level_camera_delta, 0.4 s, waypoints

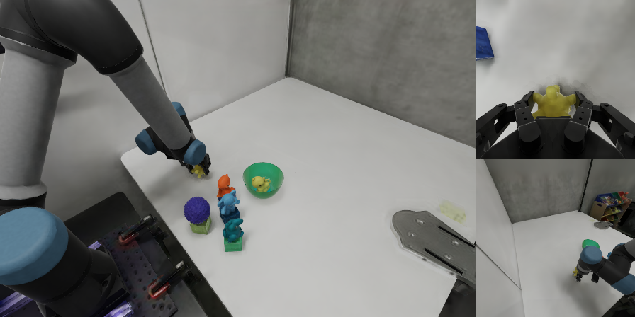R -193 692 672, 17 98 -6, -93 18 32, 61. Camera 728, -3 68 73, 100 5 0

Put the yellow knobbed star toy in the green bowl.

R650409463500483500460
